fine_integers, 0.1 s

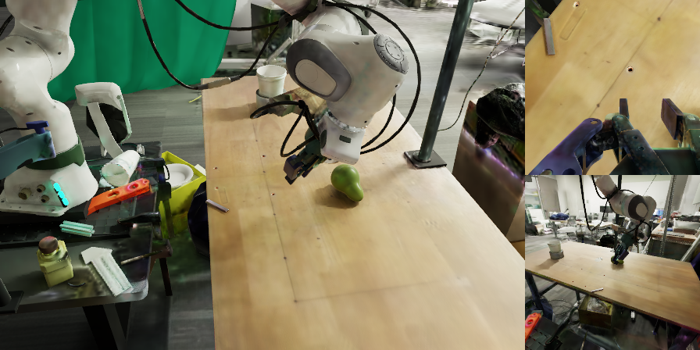R 543 -158 86, -31 36 -88, 79 61 -3, 34. Camera 403 -874 612, 7 81 -59, 100 -9 0
54298,-15820,8618,-11874,-23979,-2568,3386

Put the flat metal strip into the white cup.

50647,-17503,7400,-10403,-22499,-3243,3409
